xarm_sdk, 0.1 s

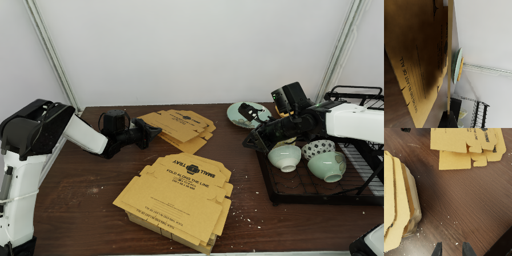R 324 -177 160, 41 55 -73, 75 -65 -8, 23. L 493 124 69, 60 -75 -28, 24 -17 96, 1. Camera -191 -15 654, 76 1 -65, 0 -100 -2
right.set_servo_cartesian([324.4, -176.6, 159.7, -174.0, -43.1, 45.1])
right.set_gripper_position(204)
left.set_servo_cartesian([492.9, 124.5, 68.7, 106.4, 4.5, 39.7])
left.set_gripper_position(13)

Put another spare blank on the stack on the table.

right.set_servo_cartesian([324.3, -176.4, 159.9, -173.9, -43.2, 45.1])
right.set_gripper_position(207)
left.set_servo_cartesian([497.7, 114.9, 64.7, 102.6, 3.2, 36.6])
left.set_gripper_position(0)
